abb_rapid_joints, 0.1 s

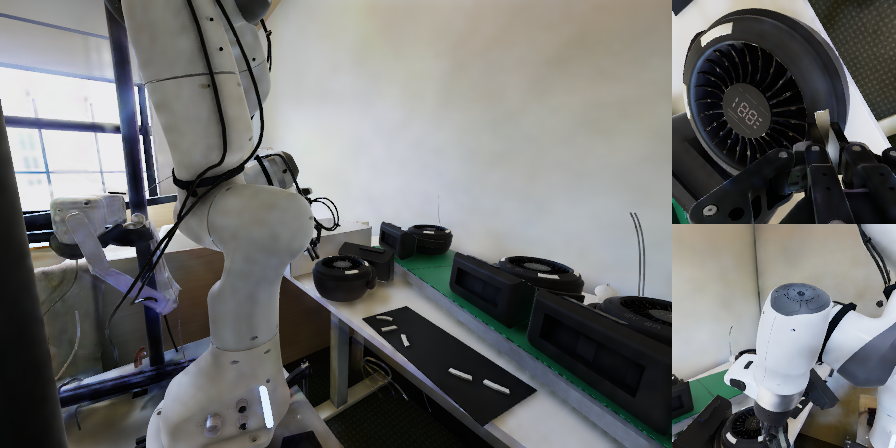R joints 28 -17 32 -157 -29 140 22, 264 293 120, 39 -22 -89, -78 43 -45, 11. Camera -75 -438 381, 48 85 -20, 87 -49 1
MoveAbsJ [28.4,-16.8,32.0,-156.6,-28.8,139.7,21.9], vmax, fine, tool0;
g_MoveTo 11.0;

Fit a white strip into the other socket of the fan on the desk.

MoveAbsJ [28.2,-16.4,32.0,-156.6,-29.1,140.0,22.0], vmax, fine, tool0;
g_MoveTo 0.3;
